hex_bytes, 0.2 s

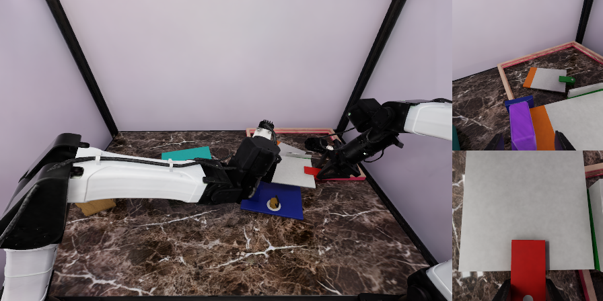R 275 424 397, -52 84 13, 22 -1 97, 27. L 97 371 419, 35 32 88, 92 6 -39, 44. Camera 581, -1 65 76, 100 1 0

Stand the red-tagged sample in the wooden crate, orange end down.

7CE8057D98028037F4FFF7F98127237FB7F5803809
